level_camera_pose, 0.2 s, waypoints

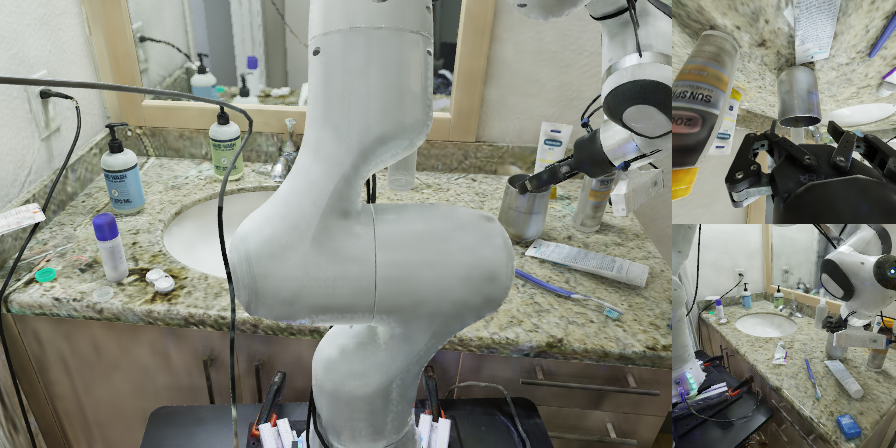R 360 461 883, -47 68 55, -77 -2 -64, 89. Camera 577, 0 53 85, 100 0 0
R590615471453568555423498436089

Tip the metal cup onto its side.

R589620472455571555422499437088
